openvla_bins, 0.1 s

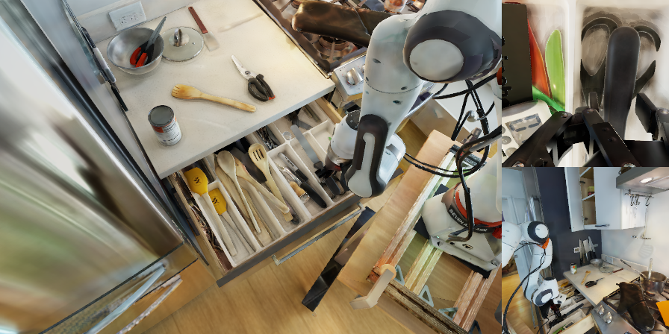R 262 29 1091, -1 42 91, -85 48 -23, 42. Camera 880, 0 -44 -90

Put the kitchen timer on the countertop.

128 124 120 128 128 128 122
